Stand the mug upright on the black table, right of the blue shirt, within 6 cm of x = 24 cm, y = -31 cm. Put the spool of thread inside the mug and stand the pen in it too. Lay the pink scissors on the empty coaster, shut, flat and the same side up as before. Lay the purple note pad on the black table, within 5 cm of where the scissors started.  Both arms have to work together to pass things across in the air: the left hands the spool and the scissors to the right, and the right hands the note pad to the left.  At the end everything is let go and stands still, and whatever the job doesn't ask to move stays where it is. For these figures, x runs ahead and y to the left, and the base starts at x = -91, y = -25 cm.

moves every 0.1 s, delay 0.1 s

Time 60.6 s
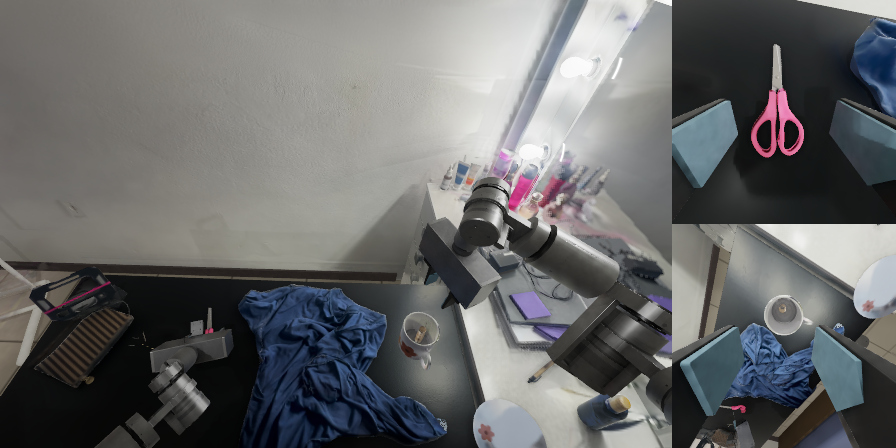C546 R557649343499600505542505409053e603597302 L418703341486579560597500522073e406637239 E500547

L499503500
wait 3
L499501500
L499502500
L499502500
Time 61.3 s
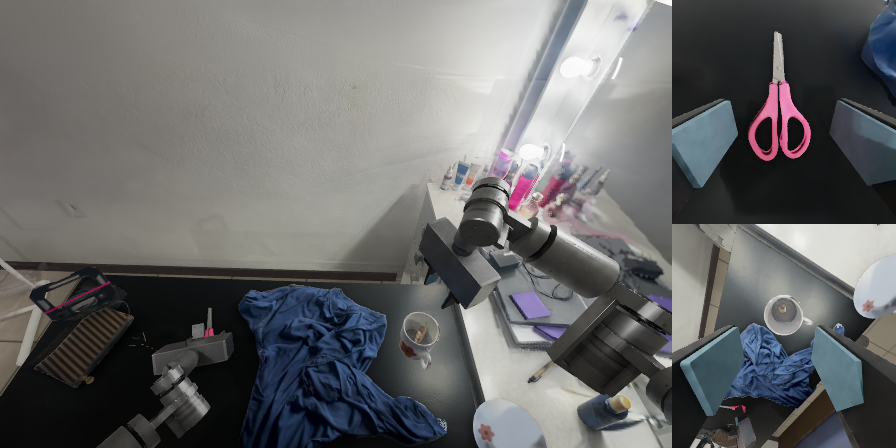C546 R557649343499600505542505409053e603597302 L418705342486579560598500522073e405637240 E500547

L499502500
L498502500500500499500
L498503500e492500502
L499502500
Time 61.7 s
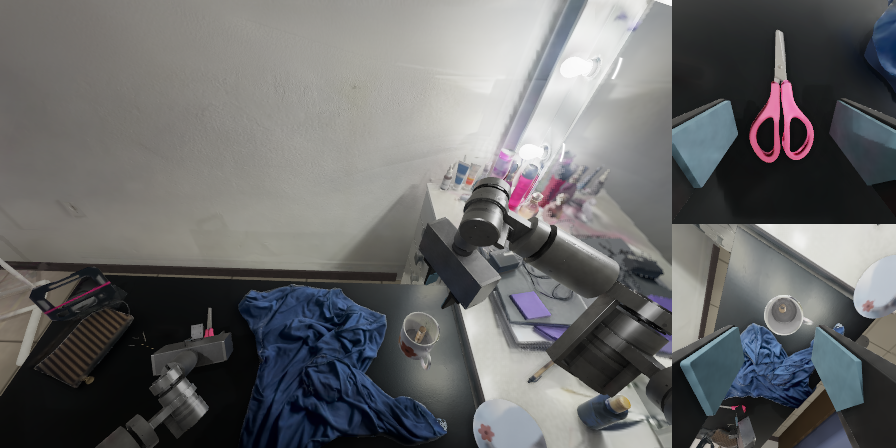C546 R557649343499600505542505409053e603597302 L417706342486579560597500523073e405637240 E500547

L500501500
L500502500
L500502501
L500502501
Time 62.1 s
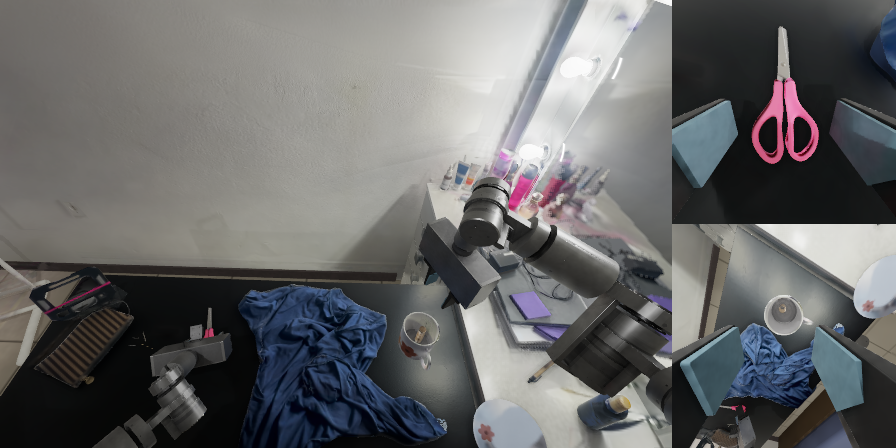C546 R557649343499600505542505409053e603597302 L417707341486579560597499523073e403637240 E500547

L500502500
L501502500
L501502500
L500502500
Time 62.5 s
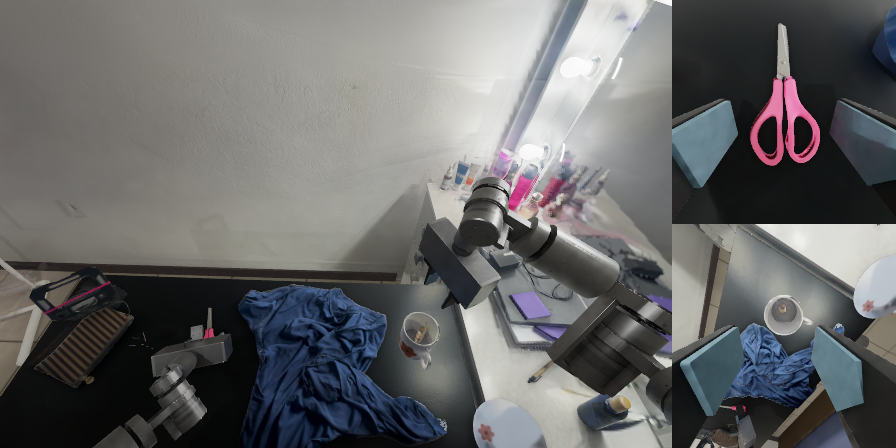C546 R557649343499600505542505409053e603597302 L417708342486579560597500522073e403637241 E500547

L500502500e495500502
L500502500e495500503
L500502500
hold
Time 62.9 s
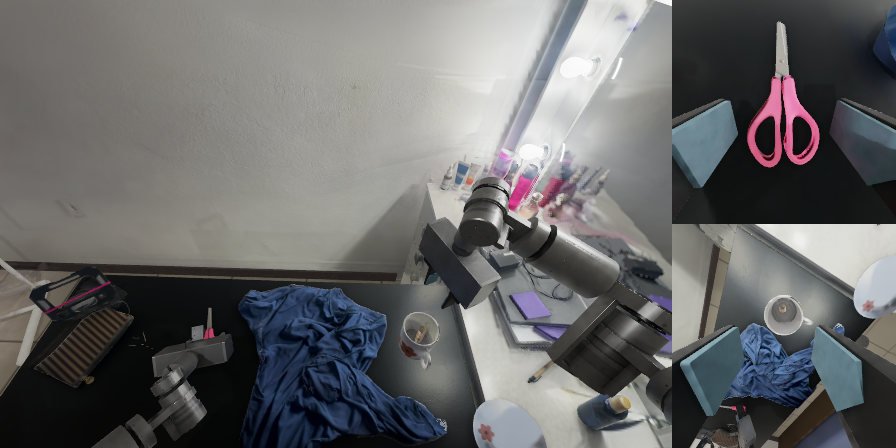C546 R557649343499600505542505409053e603597302 L417708342486579560597500523073e403637241 E500547

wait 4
L500500500
L500499500
L500500500500500500460
L500500500500500500460
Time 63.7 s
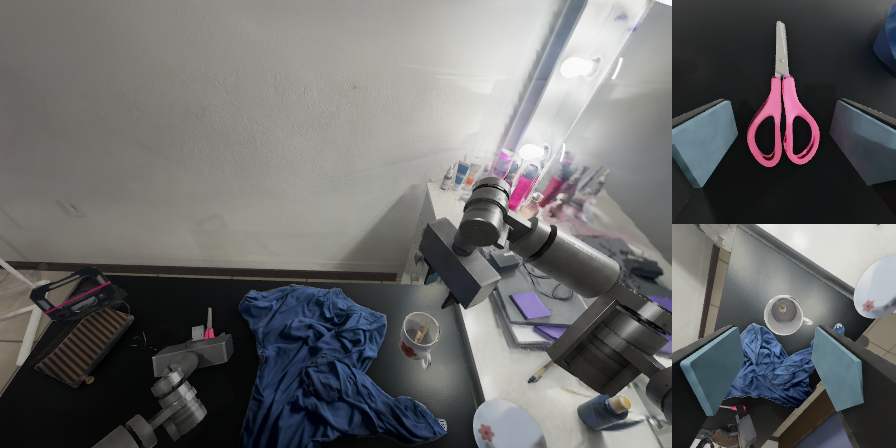C546 R557649343499600505542505409053e603597302 L417708342486579560597500523066e403637241 E500547

L500500500500500500460
L500500500500500500460
L500500500500500500460
L500500500500500500460
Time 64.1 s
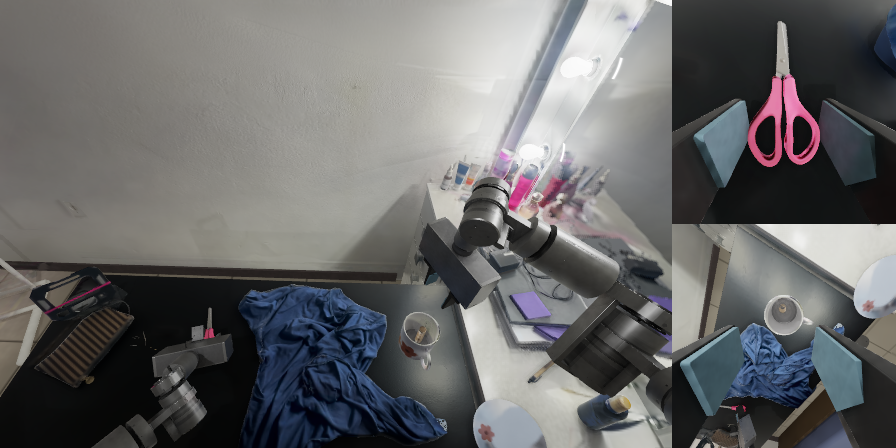C546 R557649343499600505542505409053e603597302 L417708342486579560597500523053e402637241 E500547

L500480500
L500460500
L510461499
L521467498
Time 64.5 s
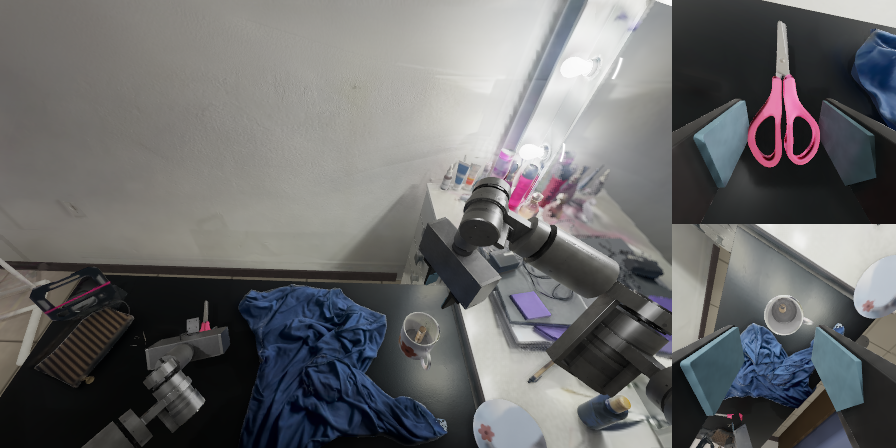C546 R557649343499600505542505409053e603597302 L417698342486579560597500523053e403637241 E500547

L524469498
L524468499
L524468499
L524468499e509498513
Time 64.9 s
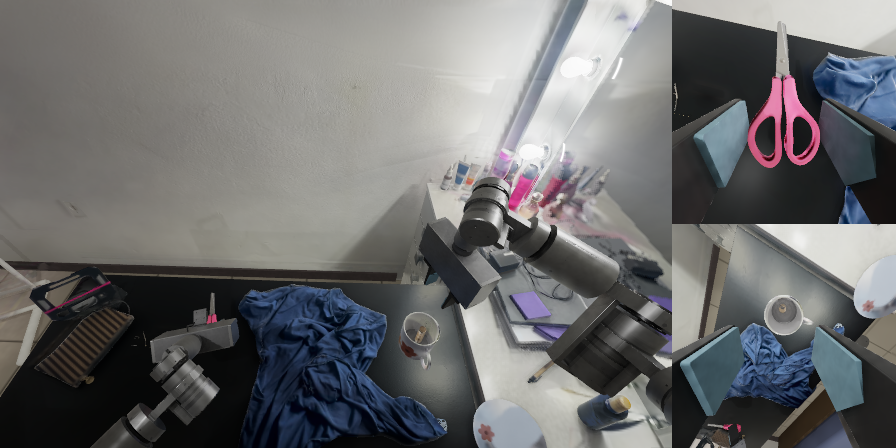C546 R557649343499600505542505409053e603597301 L427684340486579559597500523053e409637241 E500547

L514482500e500499511
L504495501
hold
hold
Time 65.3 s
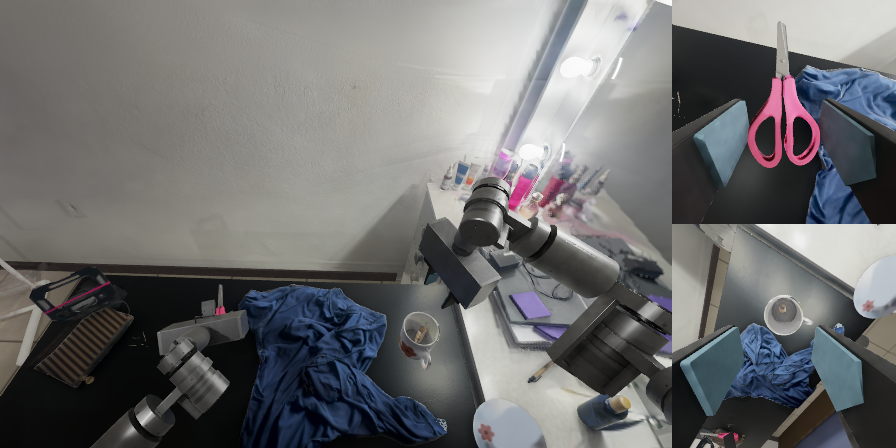C546 R557649343499600505542505409053e603597302 L433677341487579560597499522053e411637245 E500547

hold
L503501501500502500490e500500501
L512500503499506500490e501499505
L524499505498512500490e502498510
L535497508498517501490e503497515
L544495508498522501490e504496518
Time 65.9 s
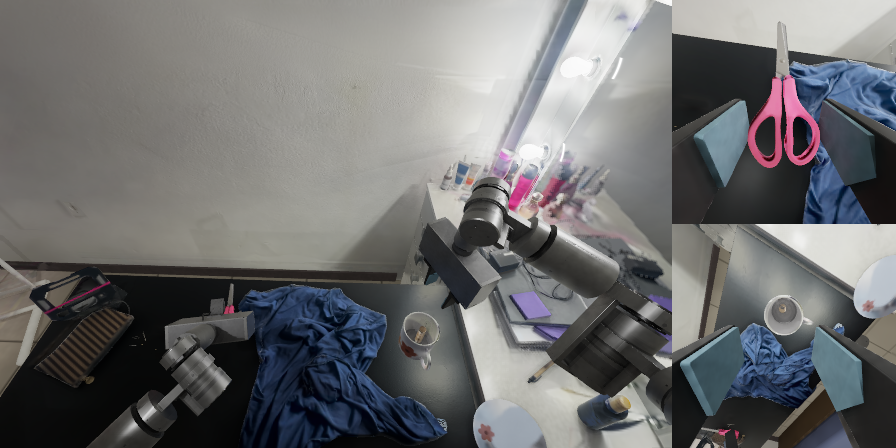C546 R557649343499600505542505409053e603597302 L439677342494580560600500510053e411636248 E500547

L551492507498526501490e505495520
L556489505499529501490e506494523
L559486502501531501490e505493524
L559484498502532501490e505491525
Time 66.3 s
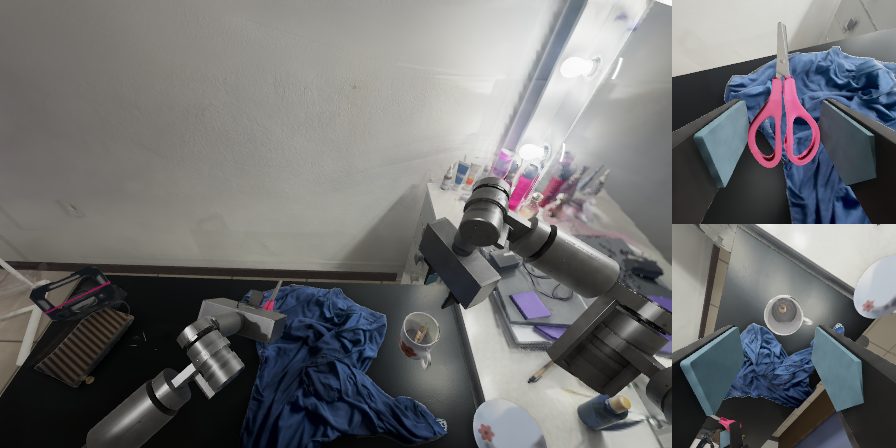C546 R557649343499600505542505409053e603597301 L463673344518582555594502467053e413634257 E500547

L558483495503533502490e506490525
L556482492505532502490e507489525
L551481489505531501490e506489523
L545482487505529501490e506489521
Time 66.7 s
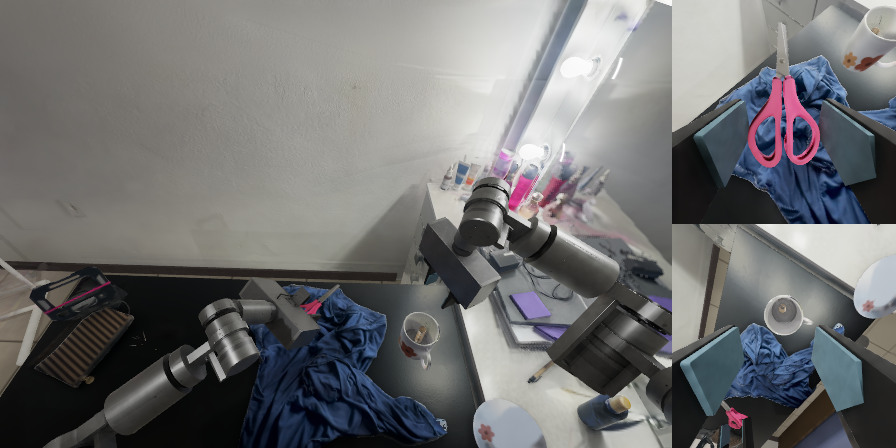C546 R557649343499600505542505409053e603597301 L488666341541580544566507425053e416629267 E500547

L539483487506526500490e505489519
L532486487506523500490e504490516
L525488489505518501490e504491514
L518491491503512500490e504493510
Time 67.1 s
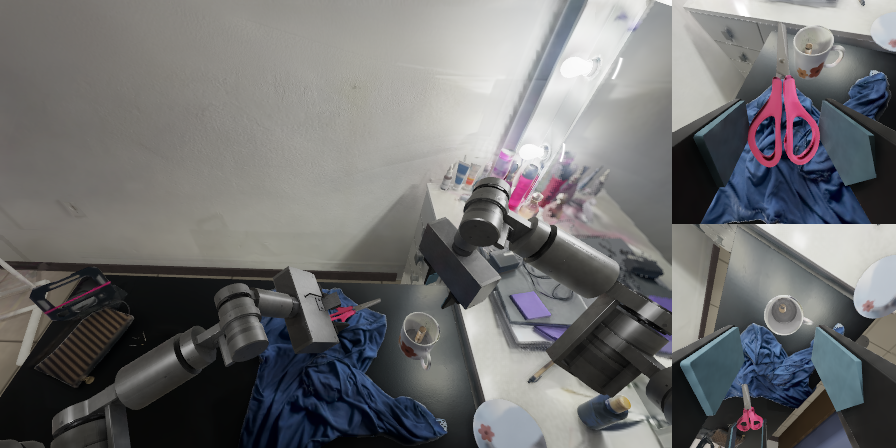C546 R557649343499600505542505409053e603597301 L505660336555577532533515407053e417625275 E500547

L510495495502507500490e502497505
L503498498e501499502
hold
hold
